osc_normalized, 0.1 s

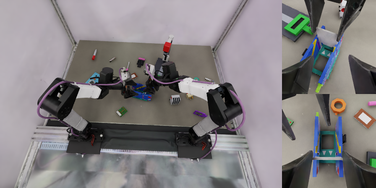R 284 -24 115, 19 85 -50, 97 -23 -2, 56. L 263 37 114, 16 -96 -24, -98 -18 4, 69. Camera -192 -1 869, 49 1 -87, 4 -100 2

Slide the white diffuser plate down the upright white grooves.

[0.000, 0.000, 0.000, 0.000, 0.000, 0.000, 0.03, 0.000, 0.000, 0.000, 0.000, 0.000, 0.000, -0.57]
